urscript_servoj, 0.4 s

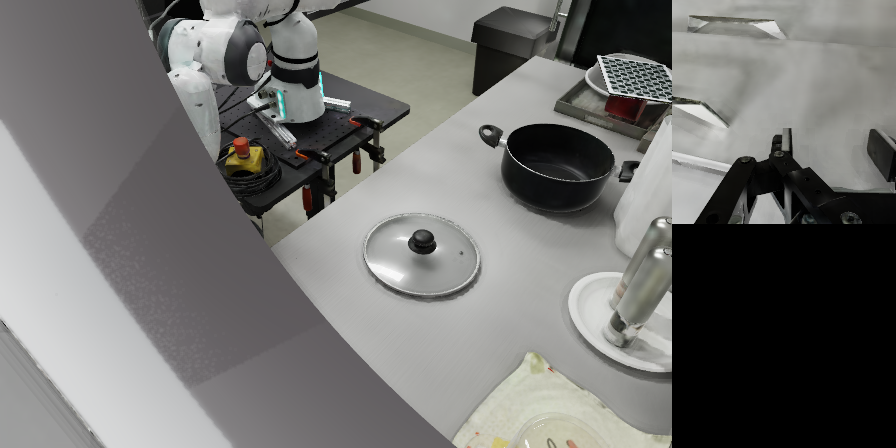R joints -74 82 1 -87 -120 152 136, 115 -529 -262, -27 -46 -84, 96 -10 -26, 58. Camera 891 -884 783, -49 57 -67, 76 65 0
servoj([-1.2973, 1.4375, 0.0131, -1.5161, -2.0954, 2.6611, 2.3751])
rq_move(77)

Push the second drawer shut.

servoj([-1.2969, 1.4731, -0.0017, -1.4388, -2.0980, 2.6286, 2.3633])
rq_move(79)
